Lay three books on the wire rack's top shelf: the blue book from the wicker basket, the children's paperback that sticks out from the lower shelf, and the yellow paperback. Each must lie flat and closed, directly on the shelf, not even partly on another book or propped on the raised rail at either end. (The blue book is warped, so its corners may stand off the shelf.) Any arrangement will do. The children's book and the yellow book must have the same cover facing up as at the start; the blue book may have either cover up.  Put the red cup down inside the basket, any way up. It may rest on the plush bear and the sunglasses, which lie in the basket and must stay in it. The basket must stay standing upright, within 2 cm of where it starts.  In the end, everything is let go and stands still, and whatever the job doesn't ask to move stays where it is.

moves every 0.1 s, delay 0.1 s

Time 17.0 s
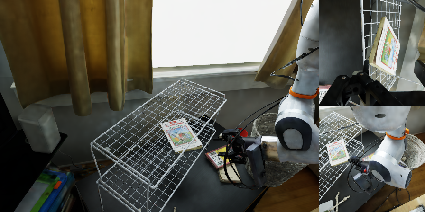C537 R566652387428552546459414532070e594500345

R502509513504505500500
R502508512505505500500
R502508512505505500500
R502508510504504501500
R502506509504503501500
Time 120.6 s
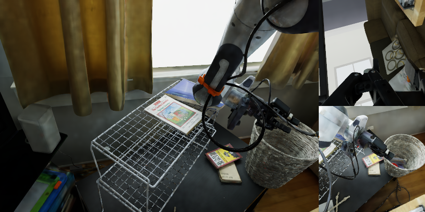C537 R618608370581514443503596528045e565505336

R502514500495474512500
R502515500495474512500
R501516500495474512500
R500518500494473512500
R499519500494473511500
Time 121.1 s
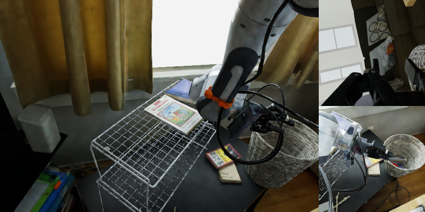C537 R618612374593520471485597520045e565498328

R498521500494474511500
R497523500494474510500
R496525500494474510500
R495527499494474509500
R494529499494474509500
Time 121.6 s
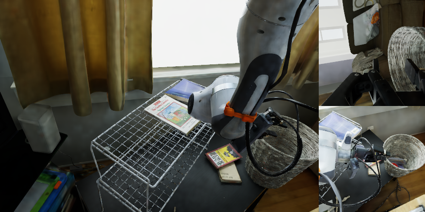C537 R616619379596528503472596506045e566494323

R492532498495474508500
R491535498495475507500
R489538498495475506500
R488541499495475506500
R488546500495475505500
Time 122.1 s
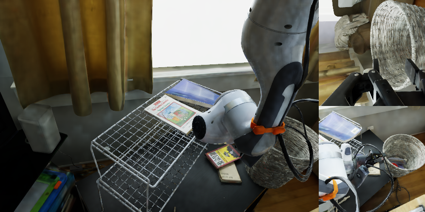C537 R611630384586536537467593486045e565494322

R488550500495476504500
R488553500495477503500
R488555500495477502500
R492544498496484502500
R492545500496485502500e477536514
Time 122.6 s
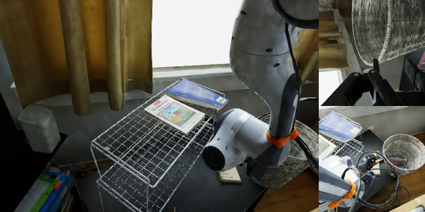C537 R605643388570540559471592472045e558501324

R490548503496484502500e478539515
R493544502496486502500
R496548502496486502500
R497550503496485502500
R498546503496486502500
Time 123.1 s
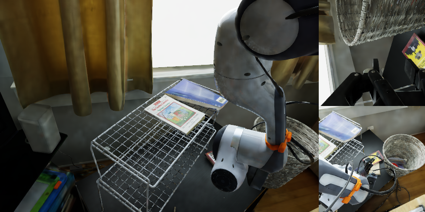C537 R599656391554542573478591464045e551512328

R499549503496486502500
R499550505497485501500
R501547504498486501500
R502549505498486502500
R504550505498486502500e495551516
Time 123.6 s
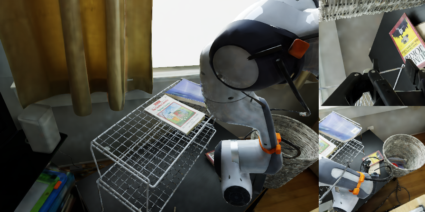C537 R592672395533546583486589456045e545527331

R505548505498486502500
R509537502498491501500
R512532501498494501500
R511527500498495501500
R510525500498495501500
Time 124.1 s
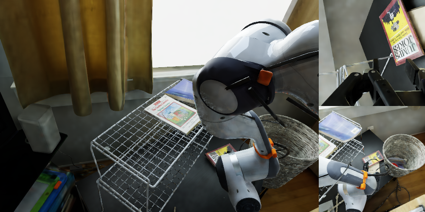C537 R589685398516547587492588454045e543541335

R512523499498496500500
R514520499498497500500
R515518499498498500500
R516516499498498500500
R516515499498498500500
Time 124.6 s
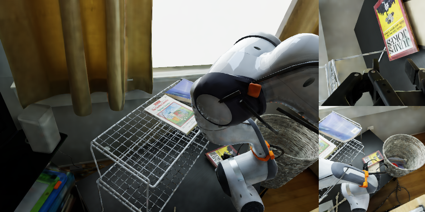C537 R587691399508548587495588452045e542547336

R517514499
R518512499499500500500
R519509498
R519507498
R519505497
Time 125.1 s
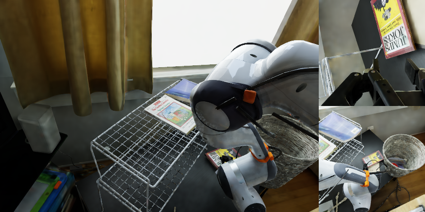C537 R586694400504548588496588452045e542551336

R519504497498502499500
R519503497498502499500
R519503497498503499500
R518502497499503499500
R513501498
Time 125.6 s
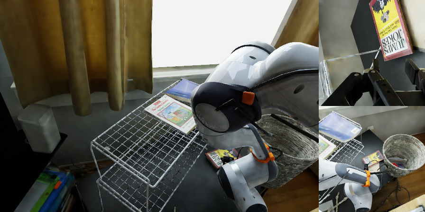C537 R588695400505548587496588452045e543552337

R507500498
R502499499
R500498499
R499498499
R499498499
R499499499
R499498499
R499498499
